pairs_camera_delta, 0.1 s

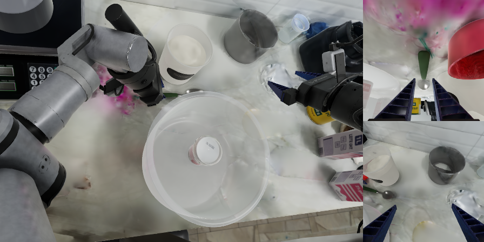R 277 -115 692, -51 -49 70, 86 -33 40, 103. L -56 -84 748, 23 20 95, -15 -96 24, 33. Camera 708, 32 -27 -91

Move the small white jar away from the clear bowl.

R: position x=-25 y=+17 z=-13 rotation rx=-3.4 ry=+1.9 rz=-7.6 | L: position x=-12 y=+6 z=-30 rotation rx=+0.7 ry=+0.6 rz=+2.2 grip=+1
